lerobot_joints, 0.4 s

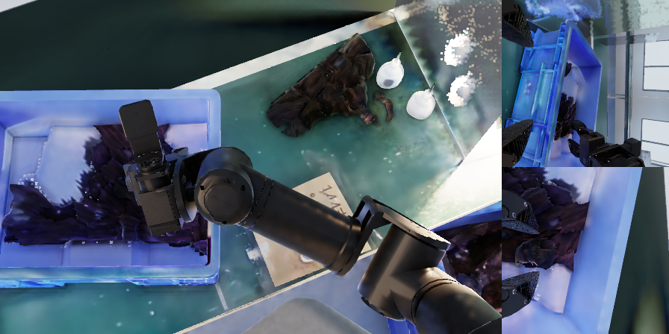R joints -37 -4 44 -86 -83 41 -80, 532 14 85, 55 -6 -83, -10 -99 0, 52. L joints 74 6 7 -148 9 -4 -5, 259 232 190, 95 -12 -29, -12 -99 3, 92. Camera 134 2 1101, 30 -12 -95, -38 -93 0
{"right_j1.pos": -36.6, "right_j2.pos": -4.4, "right_j3.pos": 44.0, "right_j4.pos": -86.0, "right_j5.pos": -82.8, "right_j6.pos": 40.7, "right_j7.pos": -79.8, "right_grip.pos": 56, "left_j1.pos": 74.2, "left_j2.pos": 5.9, "left_j3.pos": 6.9, "left_j4.pos": -147.7, "left_j5.pos": 9.3, "left_j6.pos": -3.6, "left_j7.pos": -4.8, "left_grip.pos": 100}

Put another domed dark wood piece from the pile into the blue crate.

{"right_j1.pos": -36.6, "right_j2.pos": -4.5, "right_j3.pos": 43.7, "right_j4.pos": -86.4, "right_j5.pos": -83.1, "right_j6.pos": 40.7, "right_j7.pos": -79.8, "right_grip.pos": 58, "left_j1.pos": 74.2, "left_j2.pos": 5.9, "left_j3.pos": 6.9, "left_j4.pos": -147.7, "left_j5.pos": 9.3, "left_j6.pos": -3.6, "left_j7.pos": -4.8, "left_grip.pos": 100}
